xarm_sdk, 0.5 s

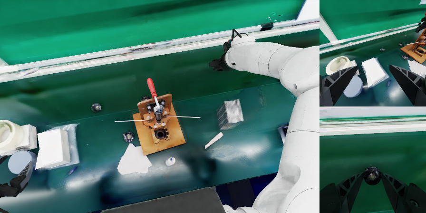R 549 -380 46, 37 -4 -93, -8 -100 1, 42. L 257 409 224, 74 -32 -59, -41 -91 -1, 90. Camera 102 -6 888, 35 -7 -93, -20 -98 0
right.set_servo_cartesian([549.1, -380.2, 46.4, 179.4, -22.1, -4.3])
right.set_gripper_position(395)
left.set_servo_cartesian([257.4, 408.6, 224.4, -178.8, -54.0, -25.2])
left.set_gripper_position(850)

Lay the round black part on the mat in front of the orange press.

right.set_servo_cartesian([456.5, -340.0, 122.8, 179.5, -21.0, 12.2])
right.set_gripper_position(292)
